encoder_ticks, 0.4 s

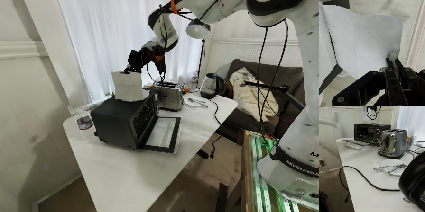R joints -27 31 17 -86 57 94 -35, 675 85 361, 1 93 -36, -16 36 92, 8. Camera 261 462 502, 46 -73 -52, -84 -54 1
1744,2402,2241,1075,2700,3113,1646,8

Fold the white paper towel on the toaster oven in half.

1714,2578,2253,1256,2738,2995,1707,0
